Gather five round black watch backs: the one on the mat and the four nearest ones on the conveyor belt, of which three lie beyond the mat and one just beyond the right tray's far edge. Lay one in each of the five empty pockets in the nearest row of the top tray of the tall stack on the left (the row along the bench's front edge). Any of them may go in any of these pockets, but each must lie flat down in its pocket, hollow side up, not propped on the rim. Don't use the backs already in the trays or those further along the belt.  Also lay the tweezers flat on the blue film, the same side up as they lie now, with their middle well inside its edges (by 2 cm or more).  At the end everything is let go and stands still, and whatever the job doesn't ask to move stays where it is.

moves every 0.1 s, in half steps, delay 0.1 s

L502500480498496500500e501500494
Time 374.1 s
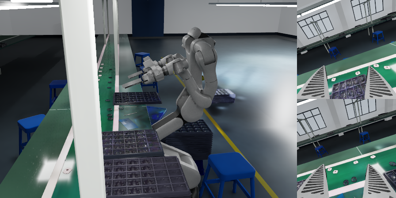C519 R461631744407537493504528596119e616620785 L464611623405530487497531595119e589642635

L512500425492486499500e504500480
L529496354484472498500e510498463
L551486302476460498500e515494449
L573468276472454497500e516492441
L598448271470452497500e518488440
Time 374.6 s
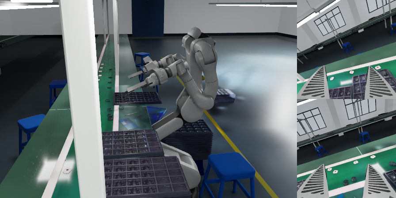C519 R461631744407537493504528596119e616620785 L472609590412528462476543587119e592641628

L612432288472452499500e520486442
L611426324474458501500e521484450
L596434369480466502500e520486462
L560458426488480501500e512490477
L523482472496492500500e505496490
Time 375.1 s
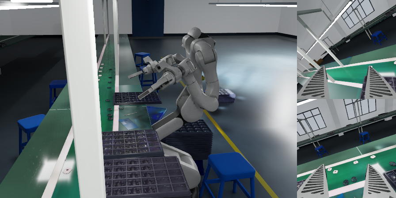C519 R461631744407537493504528596119e616620785 L498594546432516428448559562119e597638616

L505496494
Le506500501
hold
hold
R496510498500498498500e494504501
R489540491503496492500e477512506
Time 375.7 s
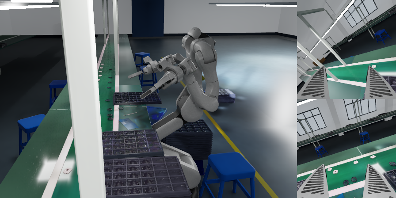C519 R461631744408538493504528596119e615620785 L500592544434515426447560560119e596638614

R480578484505490486500e455522511
R470610479508486481500e434530515
R462636480511482475500e412534519
R455644489515480471500e391532523
R451646505517480470500e379526526
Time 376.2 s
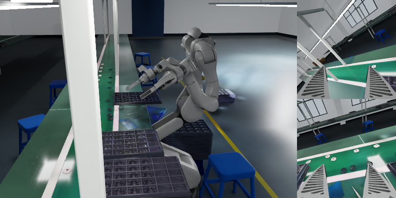C519 R454662739419556485497521598119e598626789 L500592544434515426447560560119e596638614

R449638527519482468500e371516527
R448622553521486468500e369504527
R446598577523490468500e371492527
R450574595521494470500e377480526
R451546610519498474500e393472525
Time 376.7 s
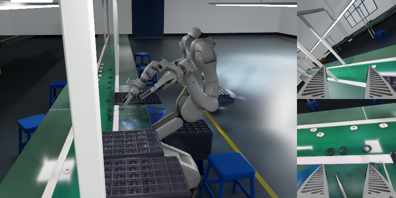C519 R446692749439578488490508599119e572627795 L500592544434515426447560560119e596638614

R461526607516500478500e411468521
R468508597514502483500e428468517
R478498576509504487500e448474513
R487496545505502492500e469482509
R492496519e487492505
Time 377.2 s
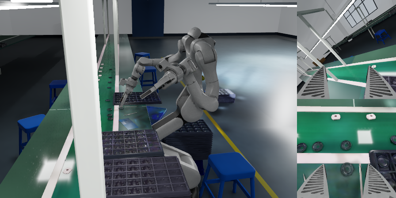C519 R440699771453588497492498600119e554621799 L500592544434515426447560560119e596638614

R500500504
hold
hold
hold
R502504498500500500460
R502508496500500500460
